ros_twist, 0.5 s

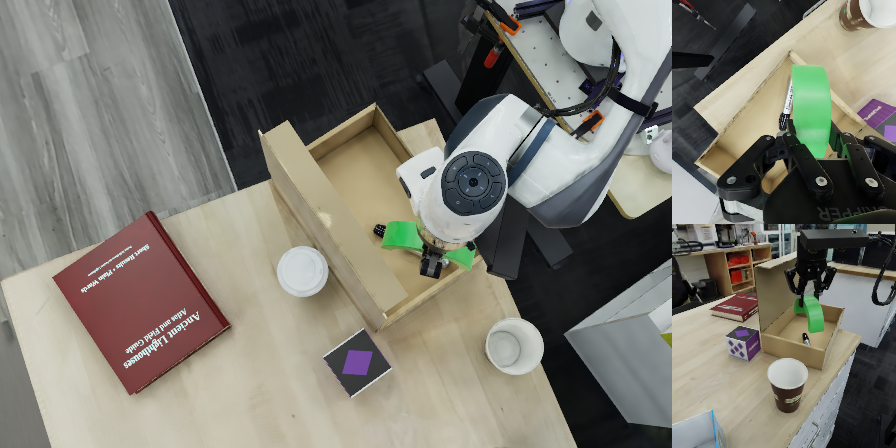R 533 199 190, -1 0 -100, 72 70 -1, 41. Camera 770 309 1350, -11 -18 -98, -85 52 0

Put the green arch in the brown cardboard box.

twist: {linear: {x: 0.001, y: -0.230, z: -0.052}, angular: {x: 0.00, y: 0.00, z: -0.70}}
gripper: {position: 0.001}
